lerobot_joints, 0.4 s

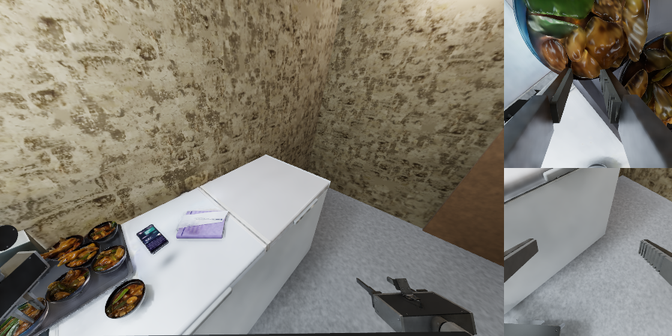R joints 64 -69 -70 -139 29 65 2, 390 -389 103, 77 2 -64, 3 -100 0, 92. L joints -62 53 132 -121 -142 15 -79, 330 636 74, -2 8 -100, 99 11 -1, 24. Torso joints 655. Base. Camera 136 -1 679, 86 0 -52, -1 -100 -1
{"right_j1.pos": 63.8, "right_j2.pos": -69.5, "right_j3.pos": -69.6, "right_j4.pos": -138.9, "right_j5.pos": 28.6, "right_j6.pos": 65.1, "right_j7.pos": 1.6, "right_grip.pos": 100, "left_j1.pos": -62.5, "left_j2.pos": 52.6, "left_j3.pos": 132.1, "left_j4.pos": -120.6, "left_j5.pos": -142.4, "left_j6.pos": 14.6, "left_j7.pos": -79.2, "left_grip.pos": 27, "t1.pos": 655.2, "forward.pos": 0.0, "left.pos": 0.0, "turn_left.pos": 0.0}

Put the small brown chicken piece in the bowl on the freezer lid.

{"right_j1.pos": 63.8, "right_j2.pos": -69.5, "right_j3.pos": -69.6, "right_j4.pos": -138.9, "right_j5.pos": 28.6, "right_j6.pos": 65.1, "right_j7.pos": 1.6, "right_grip.pos": 100, "left_j1.pos": -63.0, "left_j2.pos": 53.0, "left_j3.pos": 132.2, "left_j4.pos": -120.9, "left_j5.pos": -142.5, "left_j6.pos": 14.7, "left_j7.pos": -79.2, "left_grip.pos": 21, "t1.pos": 655.2, "forward.pos": 0.0, "left.pos": 0.0, "turn_left.pos": 0.0}
